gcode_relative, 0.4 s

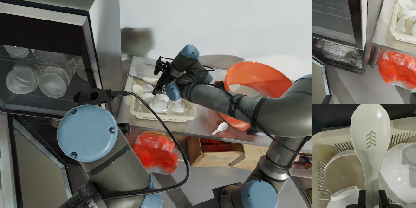R 593 -25 161, 7 43 -90, 93 -34 -9, 17. L 262 232 430, 46 1 -89, 0 -100 -1, 88. Camera 5 184 932, 54 -21 -82, -21 -97 11

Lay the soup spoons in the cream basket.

T1 G91 G1 X13.4 Y5.6 Z-4.0 A1.5 B-1.8 C4.1 S0.0
